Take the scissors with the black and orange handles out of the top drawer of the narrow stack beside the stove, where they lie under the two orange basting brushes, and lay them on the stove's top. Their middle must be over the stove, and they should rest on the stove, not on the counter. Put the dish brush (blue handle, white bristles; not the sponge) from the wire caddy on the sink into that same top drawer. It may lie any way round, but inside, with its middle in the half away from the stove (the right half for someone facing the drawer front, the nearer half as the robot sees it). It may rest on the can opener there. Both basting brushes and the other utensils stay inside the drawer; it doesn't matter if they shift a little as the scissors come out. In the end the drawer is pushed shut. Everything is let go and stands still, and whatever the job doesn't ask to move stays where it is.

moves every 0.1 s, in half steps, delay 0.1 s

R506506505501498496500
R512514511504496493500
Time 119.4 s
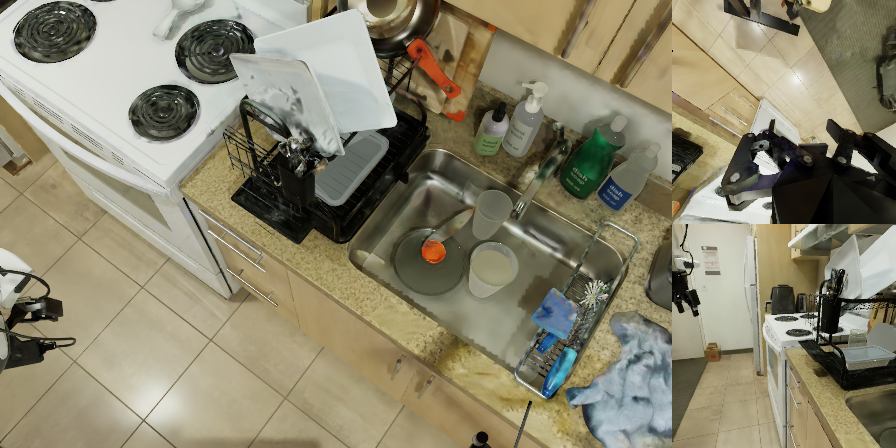C564 R359756331491599515402495479088e409670212

R527534527509492481494
R539550543514486472494
R560576565520480459487
R574596580524476449492
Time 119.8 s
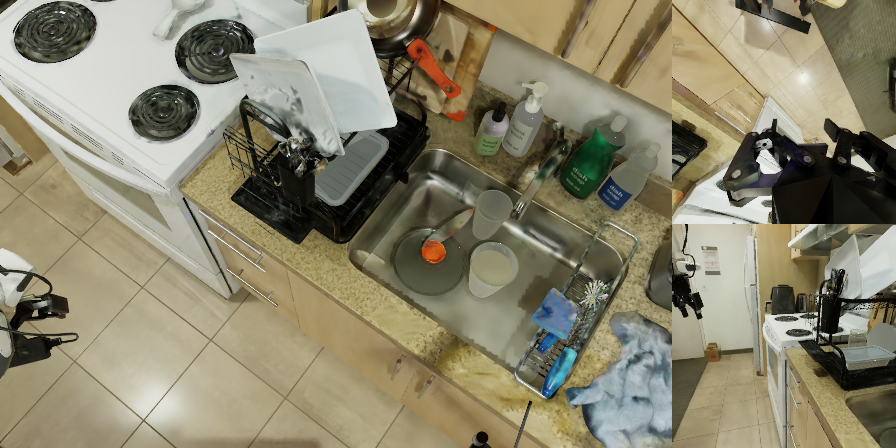C564 R364762335502598520404507473080e407670215

R584610592527472443485
R585620597529470440492
R582618598528470442485
R553588572520478459492
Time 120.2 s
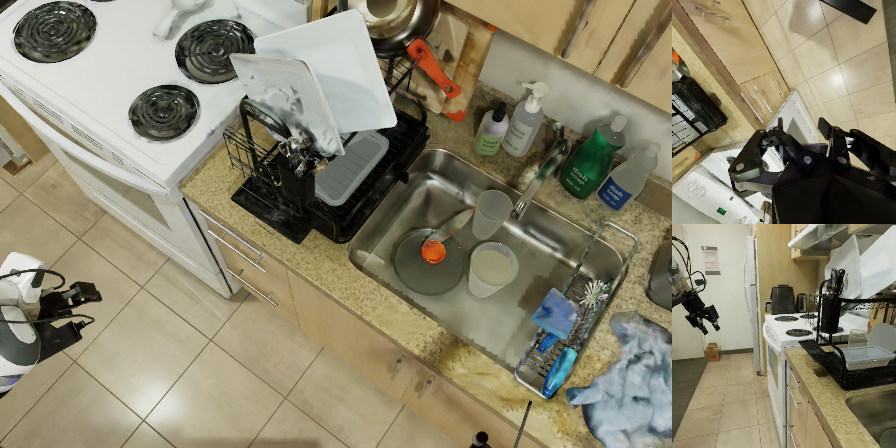C564 R378778349529589536417542463064e404670227

R548582570518480465493
R531552555514484475500
R541558569520482469492
R529544561517486475492
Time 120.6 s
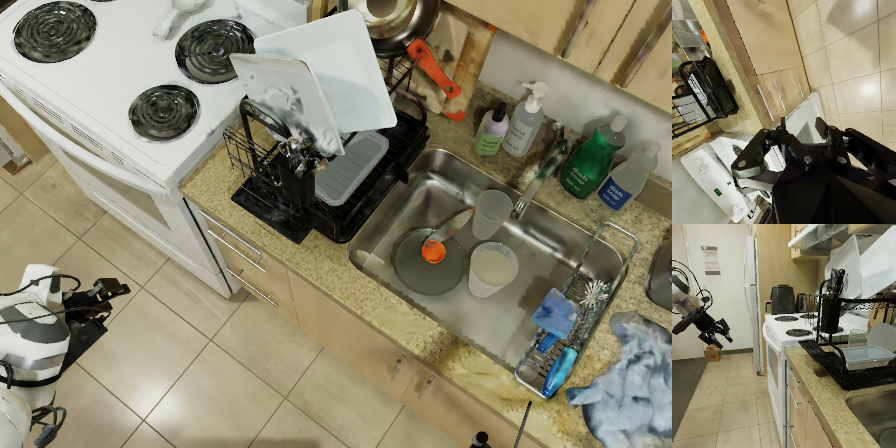C564 R386790356540579546431559458055e404671240

R545566575521482465494
R562582590523480456488
R575600608528476447488
R579614619527478452487
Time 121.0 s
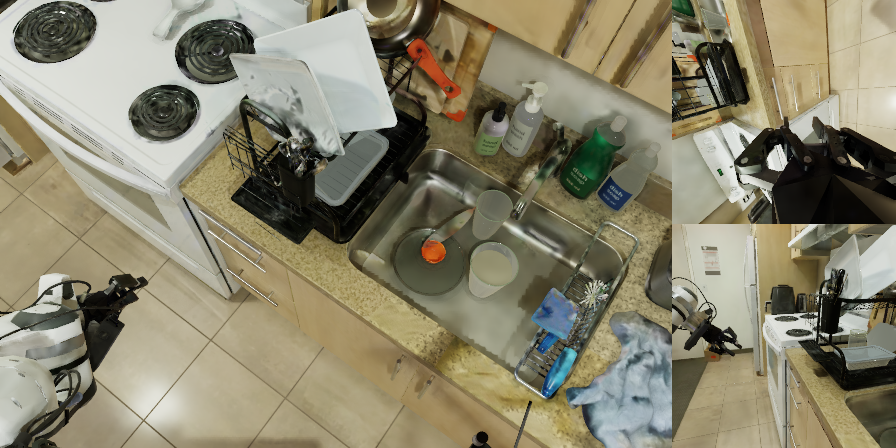C564 R396799365550563560451577459037e406676255

R578620626526480456500
R574616631524486465500
R571610634524488470500
R570602635522494479500
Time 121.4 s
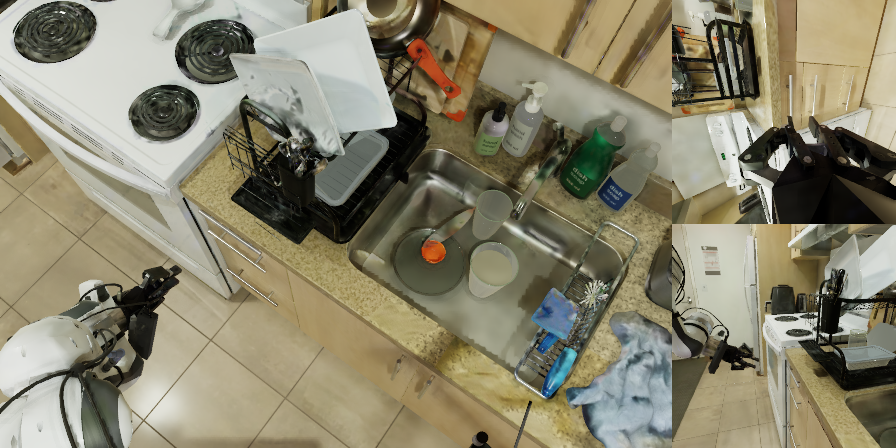C564 R409816380555544570473590465033e409689277

R570596635520496483500
R562582623518498489500
R553572609516498491500
R534552585514500494500
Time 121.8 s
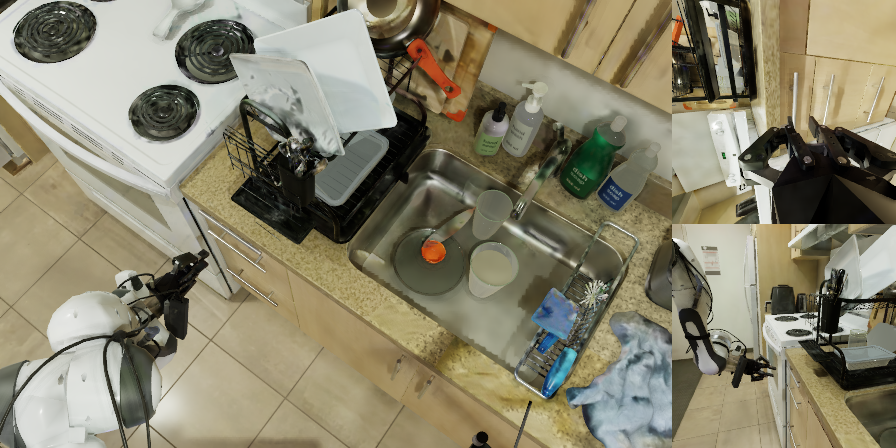C564 R421829395557535574480594471033e411703291

R522534565511500497500
R508516545508498497500
R499502531507498498500
R497496521507498498500
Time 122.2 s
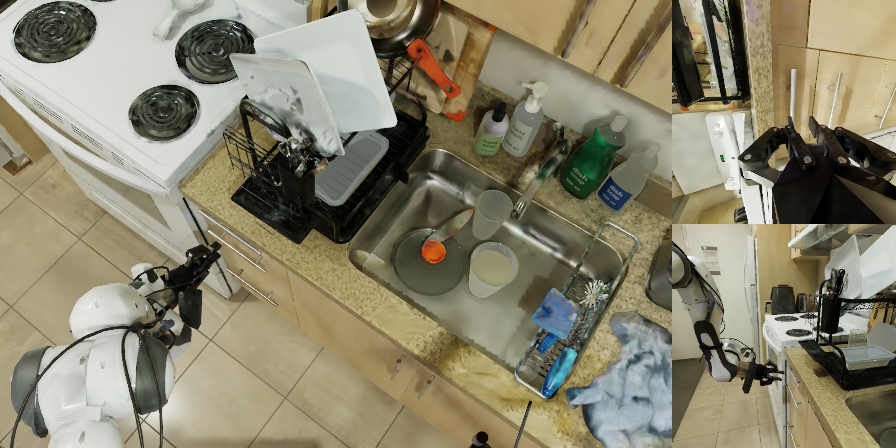C564 R424834401558533575481594473033e412711296

R497494516506498500500
R498494514
R499494513
R499496510
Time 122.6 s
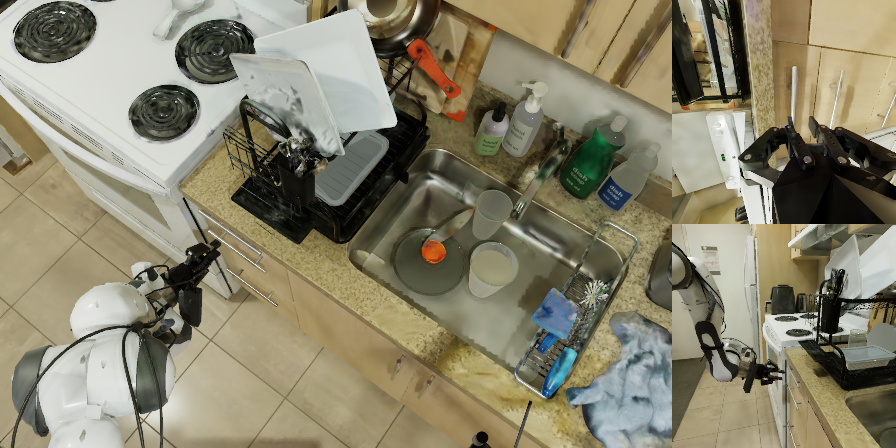C564 R423834403557532575481595474033e411711296

R499498507
hold
hold
hold
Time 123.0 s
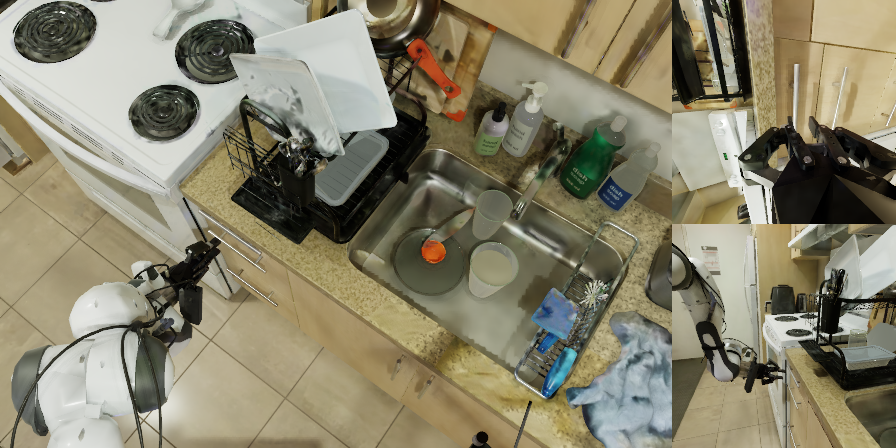C564 R423833404557531576481595475033e411712296

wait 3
R506502505
R509504511
R520512529
R528520547
R536526559
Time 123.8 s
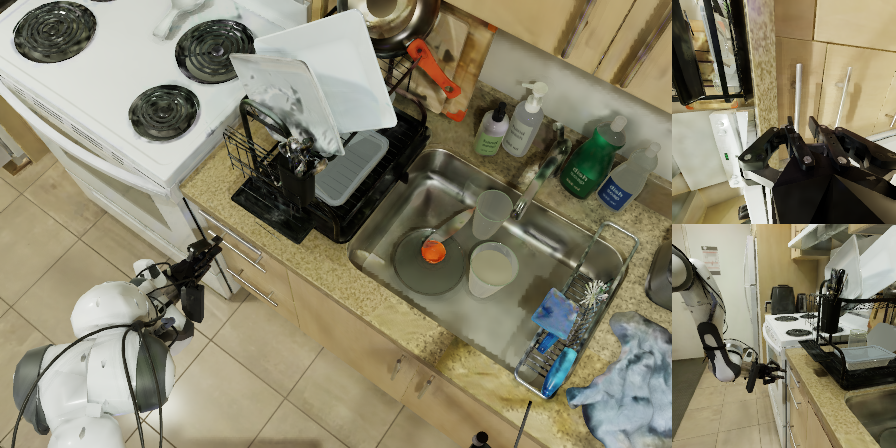C564 R425833406558529576482596477033e412714297

R538534566
R531534555
R524530545493498502500
R513524528492498500500
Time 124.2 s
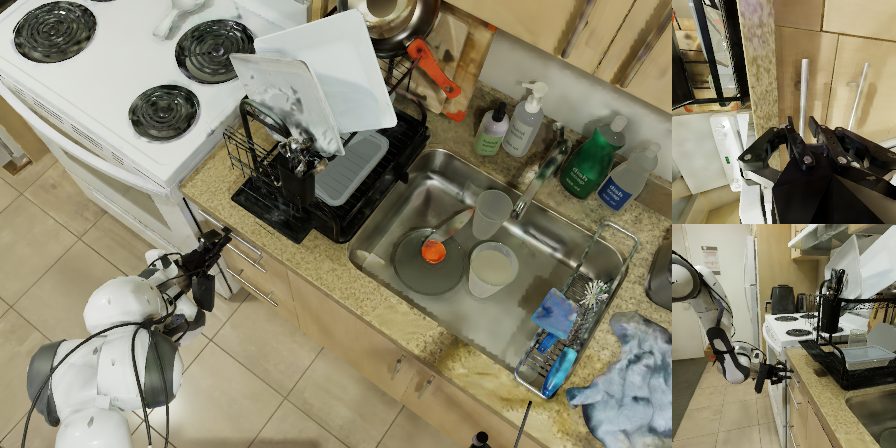C564 R431836414558528576482596479033e413719300

R505516518492498500500
R499512510492498500500
R499510507492498500500
R499508504492498500466
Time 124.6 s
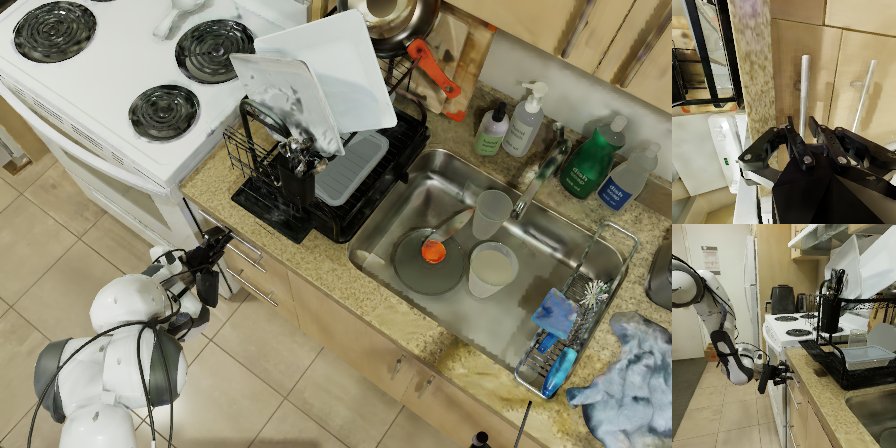C564 R431837416558528576482596479033e413721301

R499508501492498500466
R501508501493498502469
R503506500496500502478
R503500500499500501488
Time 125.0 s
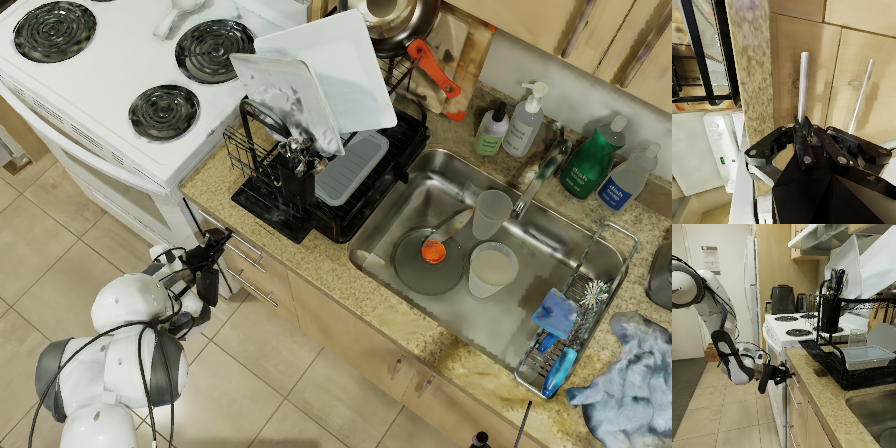C564 R431838416557530576482595476012e413721301

R503498497499500501488
R503498497499500501488
R503498497
hold
R503498497
R503498497
R503498497
hold
R503498497
R503498497
R503498497
hold
R503498497
R503498497
R503498497
hold
R503498497
R503498497
R503498497
R495498488
R489498479
R468498452
R448498424
R420498385
R393498350
R373498324
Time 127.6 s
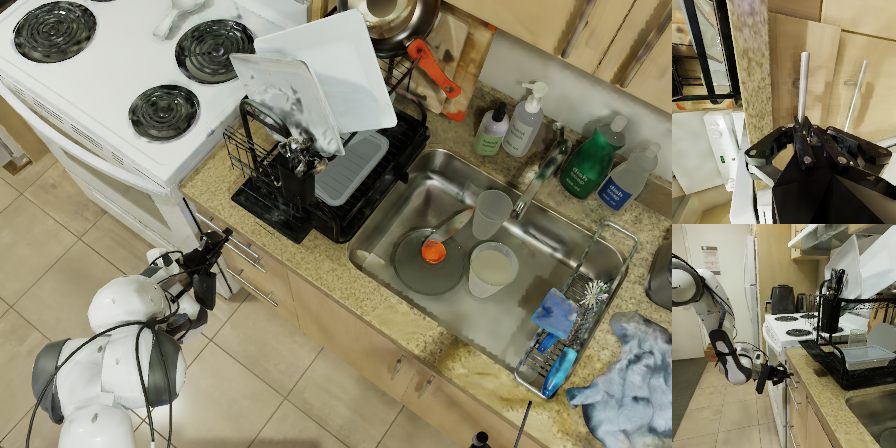C564 R427838411557530576483596476012e411718300

R364498311
R364498311
R367498316
R371498323
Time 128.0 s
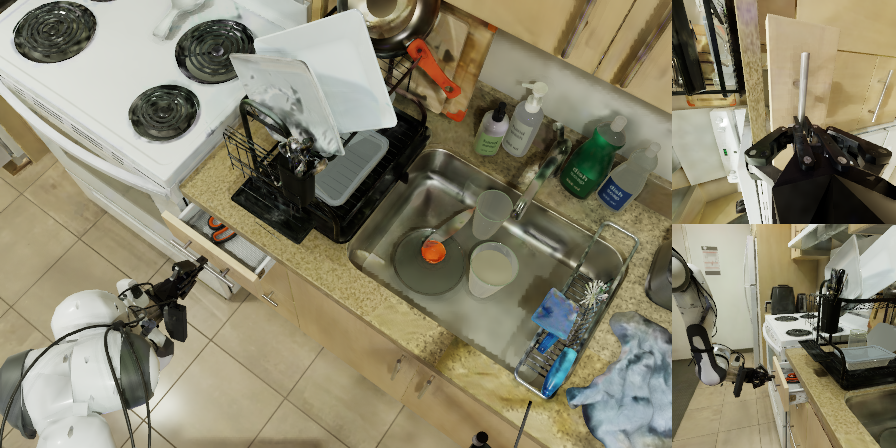C564 R411838389558530576483596476012e403711296

R374498326
R376496330
R378496331
R379496332
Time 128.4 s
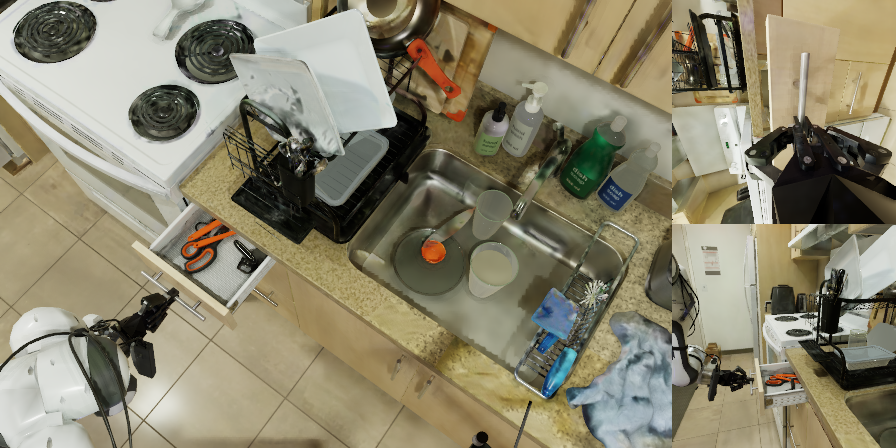C564 R395838369559530575483595476012e394707291

R379496335
R391496349
R400496362
R423496394
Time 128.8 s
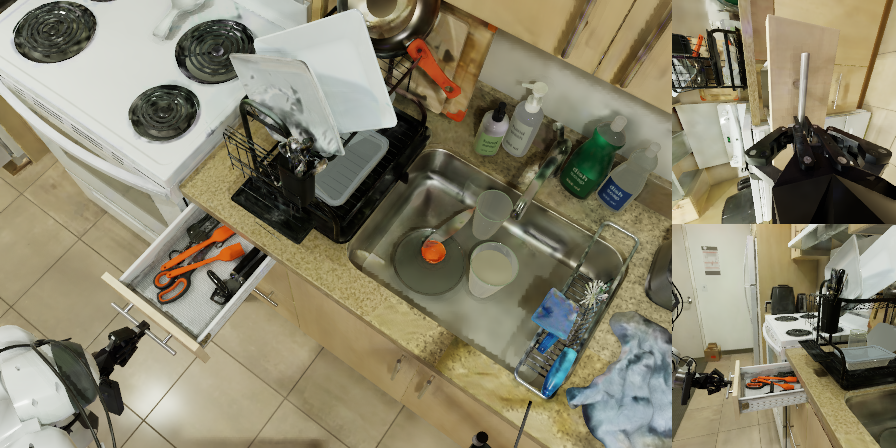C564 R381838349559531575482595475012e386706288

R443496420
R466496451
R481496470
R489496482
